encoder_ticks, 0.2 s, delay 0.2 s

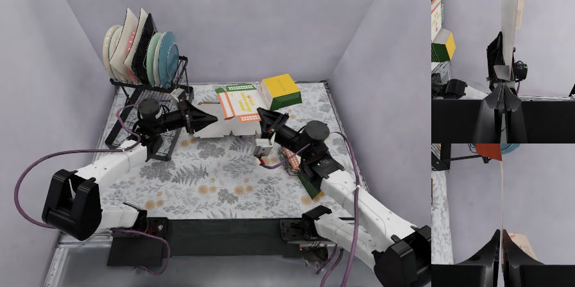R joints 25 53 33 21 -28 -80, 299 -107 315, 59 81 2, 11 -10 99, 2. L joints -22 76 44 31 49 -96, 277 36 311, 35 -94 0, 9 4 99, 0. Camera -140 6 849, 52 3 -86, 2 -100 -2
2334,2656,2427,2292,1724,1140,2,1801,2910,2550,2404,2601,957,0

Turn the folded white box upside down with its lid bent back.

2334,2656,2427,2292,1724,1140,0,1775,2942,2569,2413,2570,957,0
